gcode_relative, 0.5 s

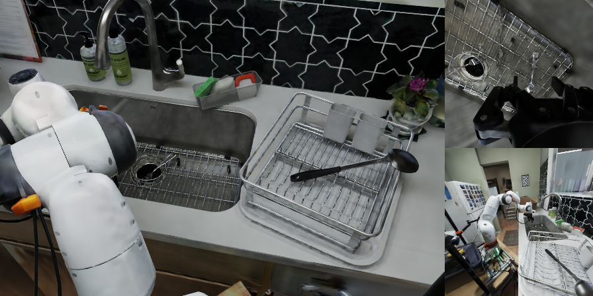R 34 696 -54, 6 3 -100, -97 25 -5, 70. Camera 1 -210 848, 37 57 -73, 84 -55 0

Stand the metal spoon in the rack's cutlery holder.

G91 G1 X-0.9 Y23.2 Z-19.9 A0.5 B1.1 C-2.1 S70.1
